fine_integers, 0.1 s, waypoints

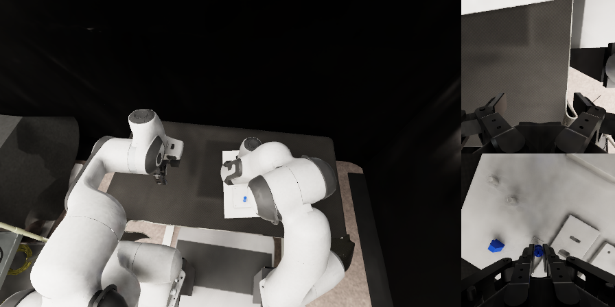R 509 -49 51, 16 7 -98, -77 -61 -17, 12. L 327 250 316, -2 -1 -100, -100 0 2, 85. Camera -81 -23 1156, 53 4 -85, 10 -100 2
50883,-4917,5054,-27041,13123,-1741,1154,32652,25030,31632,22136,-22035,-85,8496

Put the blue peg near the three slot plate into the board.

50681,-5015,5347,-27021,13163,-1743,5,32653,25026,31632,22135,-22036,-85,8500
